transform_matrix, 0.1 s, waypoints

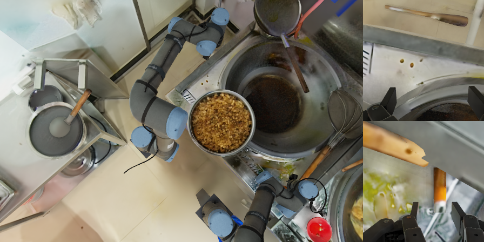R 418 -468 75, 9 -16 -98, -88 -48 0, 43. L 595 371 267, 1 0 -100, 98 19 1, 87. Camera 60 48 1380, 13 14 -98, 73 -69 0
right matrix: 0.469 -0.879 0.088 0.418 -0.865 -0.477 -0.156 -0.468 0.179 -0.003 -0.984 0.075; gripper: 0.043
left matrix: -0.191 0.982 0.008 0.595 0.982 0.191 -0.004 0.371 -0.006 0.007 -1.000 0.267; gripper: 0.087

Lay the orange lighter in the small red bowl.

right matrix: 0.469 -0.879 0.085 0.407 -0.865 -0.477 -0.156 -0.476 0.177 0.000 -0.984 0.028
left matrix: -0.192 0.981 0.010 0.595 0.981 0.192 -0.003 0.371 -0.005 0.009 -1.000 0.266; gripper: 0.088
